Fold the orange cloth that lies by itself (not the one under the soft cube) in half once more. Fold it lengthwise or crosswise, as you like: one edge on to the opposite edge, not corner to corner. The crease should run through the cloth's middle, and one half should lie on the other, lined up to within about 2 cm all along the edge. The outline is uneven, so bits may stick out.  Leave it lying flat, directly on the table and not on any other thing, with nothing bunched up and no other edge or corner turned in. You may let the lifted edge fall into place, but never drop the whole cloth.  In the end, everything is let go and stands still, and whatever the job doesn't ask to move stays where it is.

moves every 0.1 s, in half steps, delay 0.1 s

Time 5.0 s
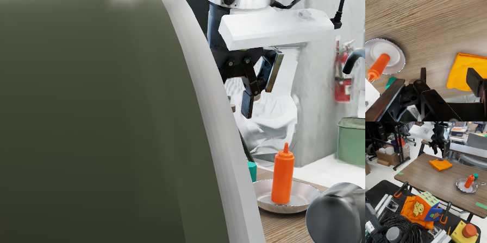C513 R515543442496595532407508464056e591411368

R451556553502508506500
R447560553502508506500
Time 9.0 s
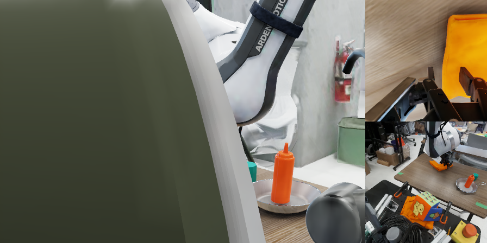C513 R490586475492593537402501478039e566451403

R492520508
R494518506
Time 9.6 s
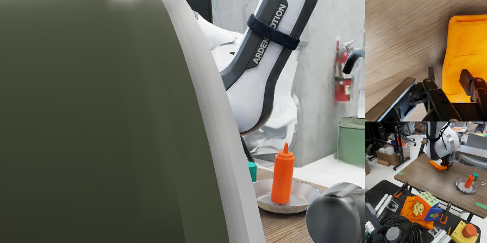C513 R489588476492592537403500477037e565454404

R500518496498498500463
R506518496498498500473
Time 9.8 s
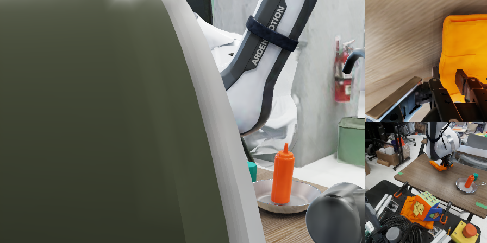C513 R488588477491592537403500477022e565454404

R508520494498498498482
R504520492496498500490
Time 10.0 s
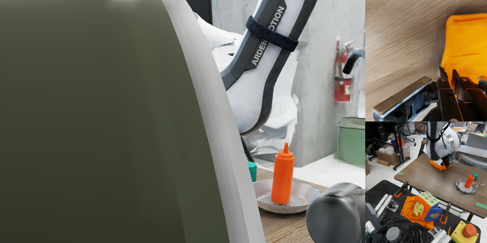C513 R488588477491592538403500477010e565454404

R504520492496498500490
R504520492496498500490
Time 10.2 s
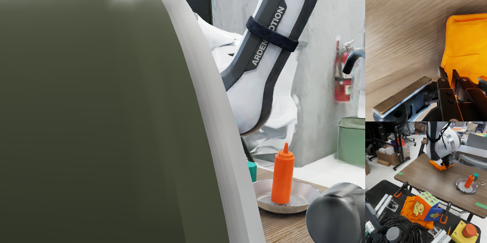C513 R488588477491592538403500477010e565454404

R504520492
R504520492
R504520492
R504520492
R504520492
R504520492
R504518492
R504518492
R504518492
R504520492
R504518492
R504518492
R504518492
R504518492
R504518492
R504518492
R504518492
R504518492
R504518492
R507498484
R509480476
R514444455
R518410431
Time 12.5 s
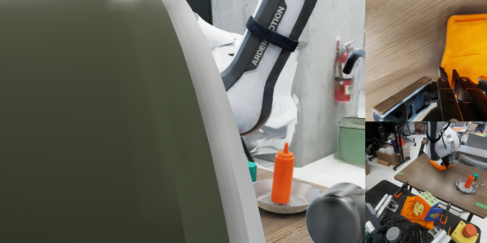C513 R488588477491592538403500477010e565453404

R523376413
R529352405
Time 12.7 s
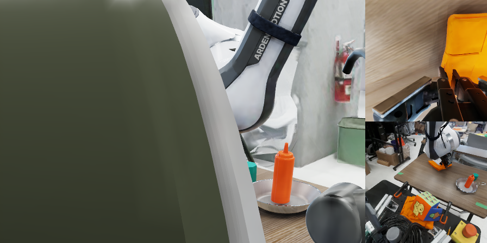C513 R488585473490592537403499476010e566450402

R532378426
R540378422498504496490
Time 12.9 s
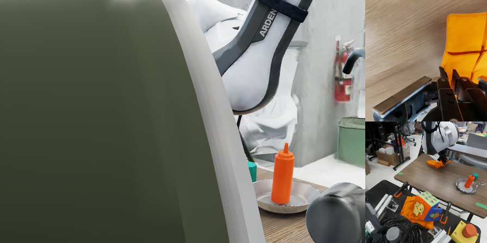C513 R487574468488592537403498474010e568442398

R545380418498506496490
R545370412498506496490
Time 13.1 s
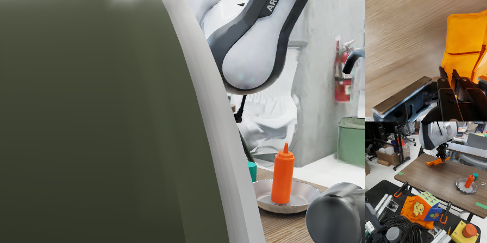C513 R488570465488592537403498474010e570437395

R545356408498504496490
R544386430498504494490
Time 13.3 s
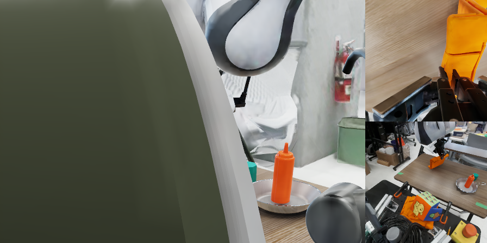C513 R489560459488592537403498476010e573429389

R543420450498502494490
R540456470498500494490
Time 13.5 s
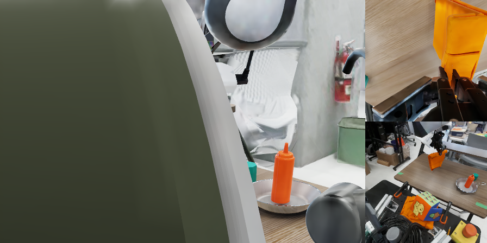C513 R489554455489592537403498476010e575425386

R535478480
R529486486
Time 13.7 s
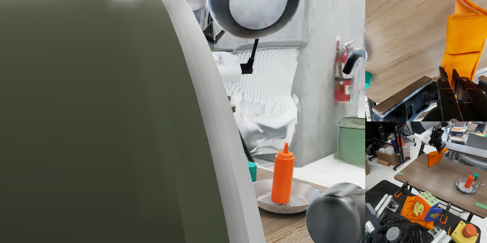C513 R491552454490592538403499476010e577423384

R523482487
R517478491
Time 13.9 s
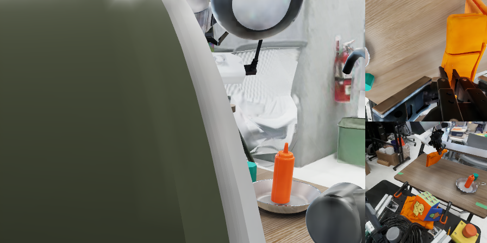C513 R492553453490592537403499476010e577423383

R512480493
R506486494
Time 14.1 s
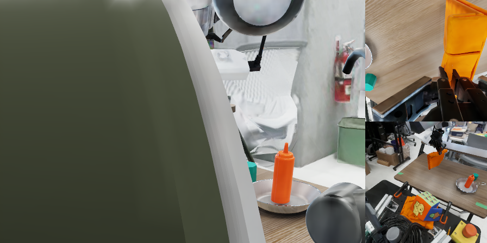C513 R493551453491593536403500476010e578422383

R504494496
hold
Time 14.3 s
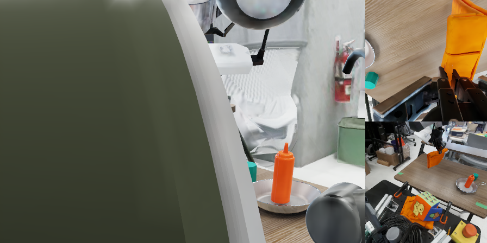C513 R494550452491593537403500476010e579421381

R498504502
R496504504
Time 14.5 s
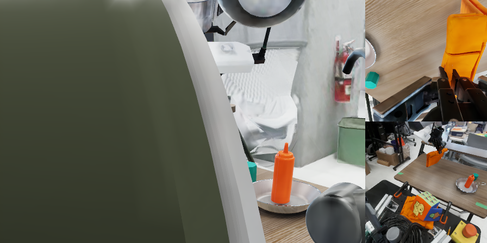C513 R494550452491593537403501476010e579420381

R496504504
R496504504
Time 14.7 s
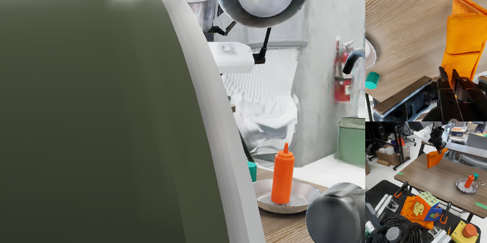C513 R494550452491593537403501476010e579420381

R496504504
R494504504
